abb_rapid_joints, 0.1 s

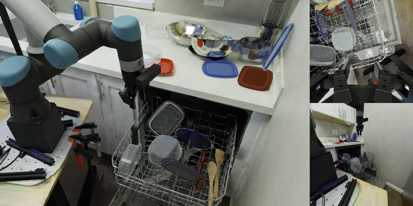R joints -203 -91 125 -125 -84 7, 452 -18 127, 6 10 -99, -50 -86 -11, 45. Camera 583 -659 654, -8 77 -64, 99 12 1
MoveAbsJ [-203.3,-90.5,124.9,-125.1,-83.6,7.3], vmax, fine, tool0;
g_MoveTo 44.6;

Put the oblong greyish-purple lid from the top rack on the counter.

MoveAbsJ [-203.3,-78.7,123.4,-134.4,-81.2,3.8], vmax, fine, tool0;
g_MoveTo 45.0;
